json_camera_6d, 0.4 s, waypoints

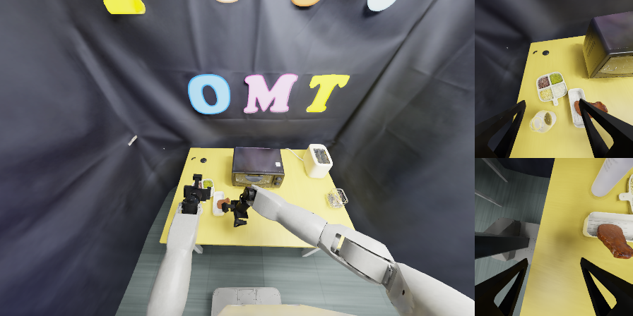R -19 330 834, -42 75 52, -19 -63 75, 89. L -208 165 835, -5 -18 98, 99 11 7, 89. Base. Camera 995, 0 -66 -75
{"right": {"position": [-0.019, 0.330, 0.834], "rotation": [-0.888, -0.219, -0.404, -0.188, -0.630, 0.754], "gripper": 0.089}, "left": {"position": [-0.208, 0.165, 0.835], "rotation": [0.121, -0.977, -0.173, 0.991, 0.109, 0.075], "gripper": 0.089}, "base": [0.000, 0.000, 0.000]}

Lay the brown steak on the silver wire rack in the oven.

{"right": {"position": [-0.019, 0.330, 0.834], "rotation": [-0.885, -0.231, -0.405, -0.178, -0.635, 0.752], "gripper": 0.089}, "left": {"position": [-0.208, 0.165, 0.835], "rotation": [0.121, -0.977, -0.174, 0.991, 0.109, 0.075], "gripper": 0.089}, "base": [0.020, 0.002, 0.000]}
